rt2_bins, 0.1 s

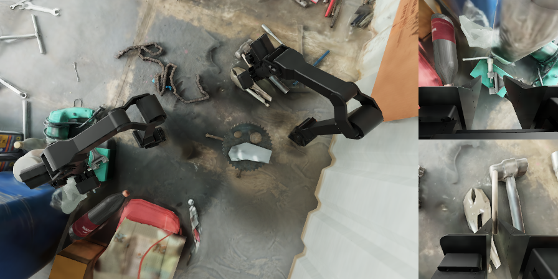R 261 -113 73, 28 16 -95, 53 -85 1, 8. L -125 534 168, -21 39 -90, 87 49 1, 40. Camera -50 55 861, 4 3 -100, 0 -100 -3

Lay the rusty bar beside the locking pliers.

0 110 136 125 128 128 145 255 128 128 128 128 128 128 136
